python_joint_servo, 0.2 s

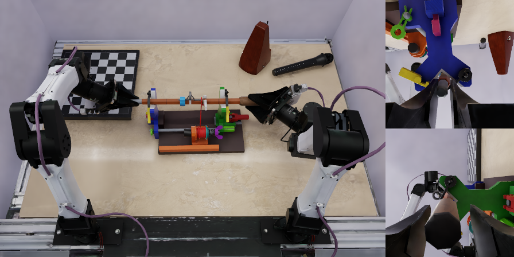R joints -8 110 30 81 -54 92, 376 -194 134, 69 72 0, -2 2 -100, 51. L joints 3 112 88 -65 44 -85, 372 180 139, 4 -69 -73, 100 -1 6, 14. Camera -165 -13 957, 48 1 -88, 0 -100 -1
right.servo_j([-0.133, 1.922, 0.526, 1.405, -0.943, 1.599])
right.gripper.move(0.051)
left.servo_j([0.046, 1.960, 1.527, -1.133, 0.760, -1.483])
left.gripper.move(0.014)

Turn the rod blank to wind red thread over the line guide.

right.servo_j([-0.140, 1.935, 0.531, 1.477, -0.941, 1.599])
right.gripper.move(0.050)
left.servo_j([0.041, 1.989, 1.554, -1.182, 0.776, -1.515])
left.gripper.move(0.000)
